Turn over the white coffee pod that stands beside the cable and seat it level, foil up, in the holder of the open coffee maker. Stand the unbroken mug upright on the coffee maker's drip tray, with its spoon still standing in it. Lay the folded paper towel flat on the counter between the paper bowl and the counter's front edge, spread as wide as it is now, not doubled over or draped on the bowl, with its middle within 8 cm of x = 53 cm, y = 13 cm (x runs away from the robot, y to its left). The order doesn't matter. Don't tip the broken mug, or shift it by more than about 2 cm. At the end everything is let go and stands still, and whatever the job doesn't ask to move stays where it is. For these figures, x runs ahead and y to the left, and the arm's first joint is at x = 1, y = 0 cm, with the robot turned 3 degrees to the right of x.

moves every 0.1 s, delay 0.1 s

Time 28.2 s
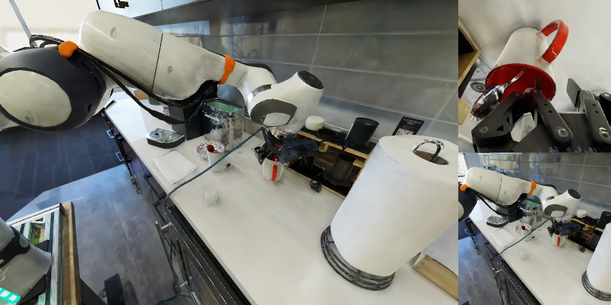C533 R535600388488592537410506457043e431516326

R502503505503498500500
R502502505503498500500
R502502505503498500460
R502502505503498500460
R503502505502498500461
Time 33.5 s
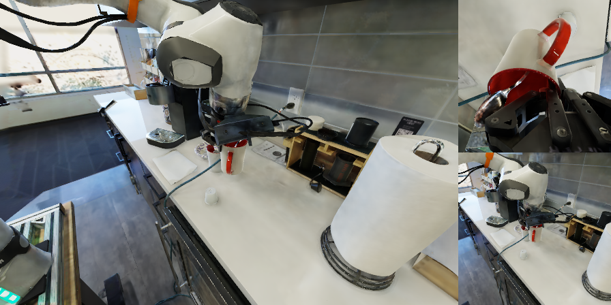C533 R486572365488592537408503462008e385473309

R409485539503506497492
R416485551503507497492
R422487557503507497492
R428489561503507498492
R433490562503507498492
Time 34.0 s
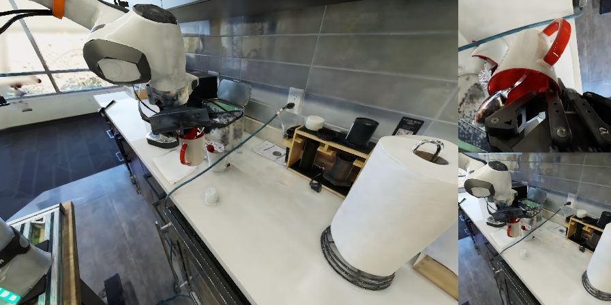C533 R452571381491592538406505466008e362468303

R437492566503507498492
R441493569503507498492
R445496575503507499492
R448498579504506499492
R454502585504506500492
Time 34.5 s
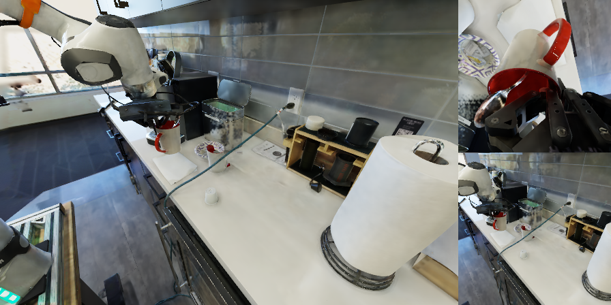C533 R428573403495592538404506472008e353469303

R459506590504506501492
R464511595504505502492
R468513601503505502492
R472513603503504503492
R474513604503504503492
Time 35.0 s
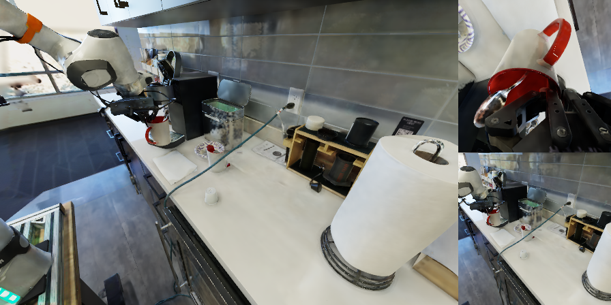C533 R411579428500593538403510477008e360470312

R478510595504503504492
R482507585504503504492
R486504573504502505492
R489501565504502504492
R493502552504502503492
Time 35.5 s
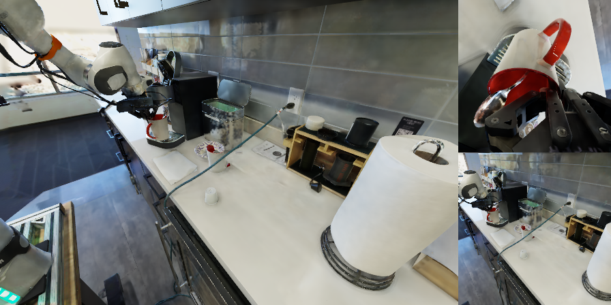C533 R402585450500592538403509479008e373473325

R497504542504502503492
R501502532503501502492
R504498526503501502492
R506494523503502502492
R506491522503502501492
